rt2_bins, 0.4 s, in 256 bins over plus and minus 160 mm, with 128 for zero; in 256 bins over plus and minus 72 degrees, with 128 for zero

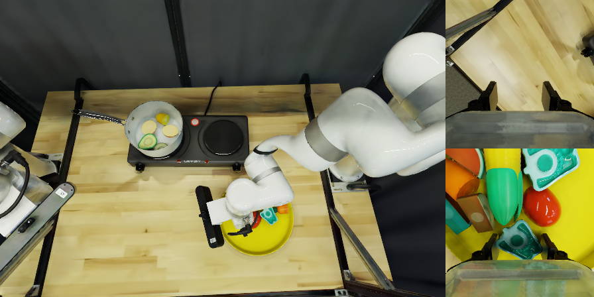R -157 -142 18, 0 -1 -100, -97 -23 0, 59. L -171 308 285, 0 0 -100, 80 -60 0, 59. Camera -299 -82 886, 40 -2 -91, -4 -100 1

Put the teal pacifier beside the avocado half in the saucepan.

0 136 135 174 128 128 128 203 128 128 128 128 128 128 84
